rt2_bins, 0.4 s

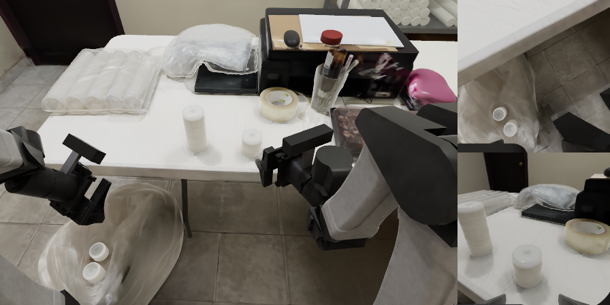R 396 -85 39, 86 49 -14, 49 -87 -2, 67. L 268 333 -30, 40 -23 -89, -48 -88 1, 74. Camera -19 -16 514, 67 5 -74, 7 -100 -1

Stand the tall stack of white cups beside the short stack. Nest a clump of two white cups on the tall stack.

0 128 128 129 129 127 128 19 120 143 96 134 137 112 1
